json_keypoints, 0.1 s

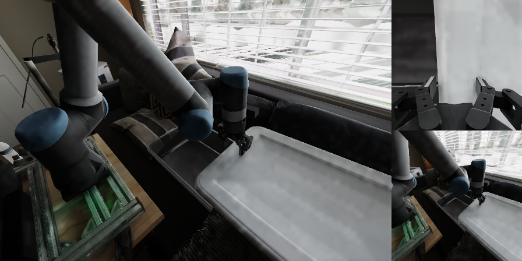R 457 -310 338, 7 -5 -100, 0 -100 5, 57. Camera 67 -539 782, 52 59 -62, 71 -70 -6
{"arm": {"points": [448.8, -304.0, 457.3, 457.0, -271.2, 335.9, 457.2, -348.4, 339.7]}}

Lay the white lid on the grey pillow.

{"arm": {"points": [399.5, -398.4, 446.0, 413.5, -387.1, 325.9, 413.7, -423.9, 328.1]}}
